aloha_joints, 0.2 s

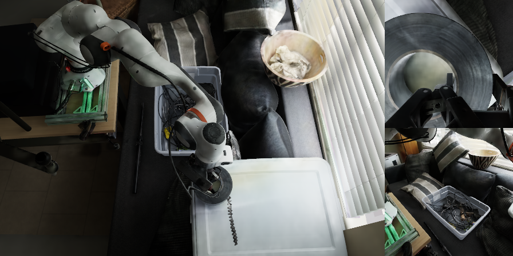R joints -36 58 -16 -61 8 117 -94, 523 -569 67, -9 -7 -99, -72 70 2, 50. Camera 472 -891 1128, 2 45 -89, 100 -6 -1
[-0.634, 1.004, -0.272, -1.067, 0.136, 2.043, -1.643, 0.57]

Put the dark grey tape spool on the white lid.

[-0.631, 0.993, -0.273, -1.086, 0.136, 2.051, -1.644, 0.76]
